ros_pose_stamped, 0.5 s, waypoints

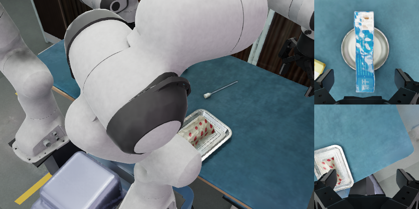R 338 -469 399, 0 -1 -100, -49 -87 0, 85. L 422 168 173, 0 0 -100, -49 -87 0, 85. Camera -306 -473 909, 55 38 -75, 57 -82 0
right_pose: {position: {x: 0.3375, y: -0.4688, z: 0.3989}, orientation: {x: 0.967, y: -0.255, z: 0.000, w: 0.003}}
right_gripper: {position: 0.0847}
left_pose: {position: {x: 0.4216, y: 0.1684, z: 0.1728}, orientation: {x: -0.967, y: 0.254, z: 0.001, w: 0.001}}
left_gripper: {position: 0.0848}

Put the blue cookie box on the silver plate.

finished: true
